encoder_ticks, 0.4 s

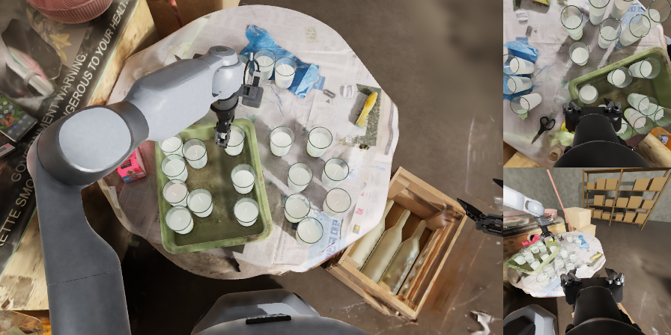R joints -130 49 110 122 50 -36 -54, 306 -459 321, 77 28 -58, 37 -93 4, 90. L joints 139 83 -76 -60 -46 20 58, 584 42 111, 0 1 -100, -96 29 0, 83. Camera 130 19 1038, 35 -3 -94, -10 -100 0
565,2605,3303,3432,2621,1640,1434,90,3633,2993,1187,1364,1530,2279,2704,83

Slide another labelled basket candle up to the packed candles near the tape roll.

565,2605,3303,3432,2621,1640,1434,90,3644,3010,1179,1391,1535,2273,2715,83
